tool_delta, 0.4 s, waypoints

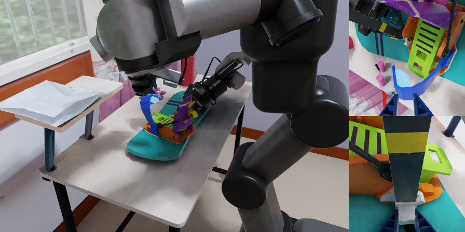R 15 571 996, -77 44 -47, -64 -40 66, 16. L -67 382 840, 25 76 61, -26 65 -71, 15. Camera 601, 0 50 87, 100 0 0

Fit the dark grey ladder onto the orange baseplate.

R495502490500501499484 L500500500500500500499
